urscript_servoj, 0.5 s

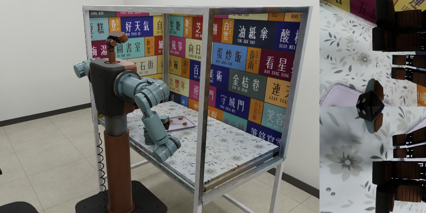R joints 112 -78 -4 91 -67 -52 -88, 281 -38 43, -6 -1 -100, -97 -22 7, 39, tips -73 -73 108, -78 -120 115, -57 -135 114, -14 -81 62, 5 -92 52. L joints -104 -95 -54 105 -121 66 -40, 483 266 190, -10 6 -99, 79 61 -5, 34, tips -72 78 104, -74 119 110, -52 134 110, -12 83 61, 8 91 52. Camera -723 -1440 851, 56 76 -34, 81 -59 0
servoj([1.9596, -1.3557, -0.0780, 1.5929, -1.1664, -0.9111, -1.5424]) # right
rq_move(187) # right
set_thumb([-0.073, -0.073, 0.108]) # right
set_index([-0.078, -0.120, 0.115]) # right
set_middle([-0.057, -0.135, 0.114]) # right
set_ring([-0.014, -0.081, 0.062]) # right
set_little([0.005, -0.092, 0.052]) # right
servoj([-1.8092, -1.6652, -0.9400, 1.8408, -2.1125, 1.1493, -0.6977]) # left
rq_move(196) # left
set_thumb([-0.072, 0.078, 0.104]) # left
set_index([-0.074, 0.119, 0.110]) # left
set_middle([-0.052, 0.134, 0.110]) # left
set_ring([-0.012, 0.083, 0.061]) # left
set_little([0.008, 0.091, 0.052]) # left

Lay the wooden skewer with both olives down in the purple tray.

servoj([1.9603, -1.3563, -0.0821, 1.5749, -1.1801, -0.9072, -1.5200]) # right
rq_move(184) # right
set_thumb([-0.072, -0.073, 0.108]) # right
set_middle([-0.056, -0.134, 0.113]) # right
set_little([0.005, -0.092, 0.053]) # right
servoj([-1.8108, -1.6615, -0.9444, 1.8436, -2.1163, 1.1501, -0.6947]) # left
rq_move(192) # left
set_middle([-0.052, 0.133, 0.110]) # left
set_ring([-0.012, 0.083, 0.062]) # left
set_little([0.008, 0.092, 0.053]) # left
